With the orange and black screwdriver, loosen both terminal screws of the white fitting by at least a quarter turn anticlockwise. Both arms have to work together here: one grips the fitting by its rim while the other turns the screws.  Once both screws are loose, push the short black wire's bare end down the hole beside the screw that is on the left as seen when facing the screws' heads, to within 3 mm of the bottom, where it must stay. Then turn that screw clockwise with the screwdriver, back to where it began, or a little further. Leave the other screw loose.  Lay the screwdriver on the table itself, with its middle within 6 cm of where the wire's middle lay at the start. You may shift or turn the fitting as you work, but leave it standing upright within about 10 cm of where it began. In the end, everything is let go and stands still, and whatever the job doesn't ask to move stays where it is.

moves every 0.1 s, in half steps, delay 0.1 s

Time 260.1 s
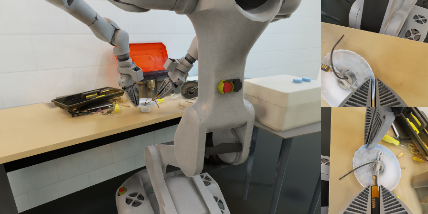C520 R497583520438578511467462586014e625486494 L469590508521597515435525429006e428458427

R500500502479512495490
R500502500477512495490
R500502502475514495490
R500502500475514495490
R500502502477512495490
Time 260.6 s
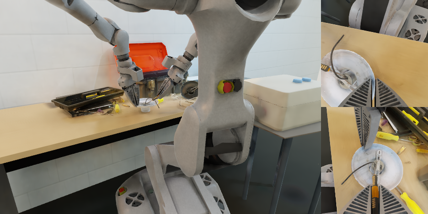C520 R497583520442581502476480595014e622486496 L469590508521597515435525429006e428458427

R500502502483508496490
R500502500490506497490
hold
hold
hold
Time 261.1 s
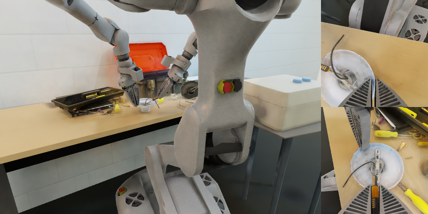C520 R497583520443582497481490598014e619486497 L469590508521597515435525429006e428458427

hold
R500500498498502498490
R500500498494504499490
R500500500486508498490
R500500500477512497490
R500502500475514495490
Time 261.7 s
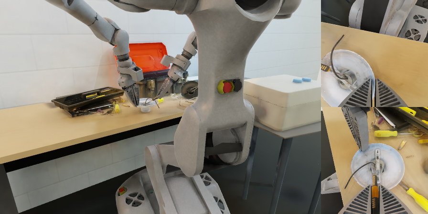C520 R497583520444583492486500599014e617487498 L469590508521597515435525429006e428458427

R500502500475514495490
R500502500477514495490
R500502500477514495490
R500502500483510496490
R500502502490506497490
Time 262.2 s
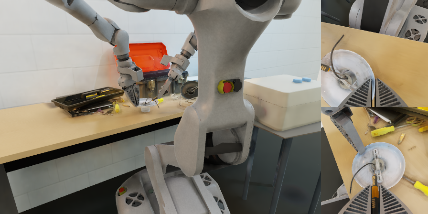C520 R497583519446582482498520598014e612488499 L469590508521597515435525429006e428458427

hold
hold
hold
hold
R500500498496502501490
R500500498494504499490
